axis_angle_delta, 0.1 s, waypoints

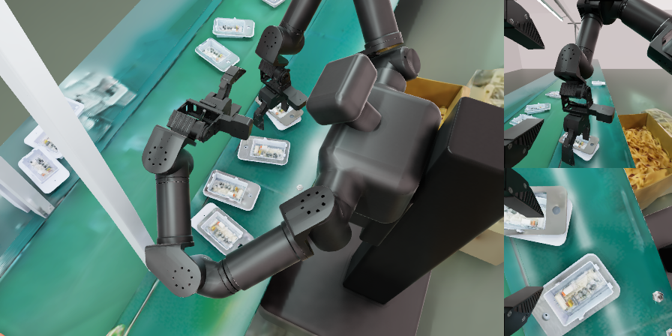R 311 -218 65, -3 -2 -100, 36 93 -3, 107. L 347 -68 388, 0 -95 -30, 0 30 -95, 108. Camera -8 586 1219, 23 -45 -86, -90 -44 -1

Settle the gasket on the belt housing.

right position: 0.5 -2.0 0.1; rotation: -0.30 0.96 -0.01 2.2; gripper: 10.8
left position: 0.0 0.0 0.0; rotation: -0.28 0.68 -0.68 0.4
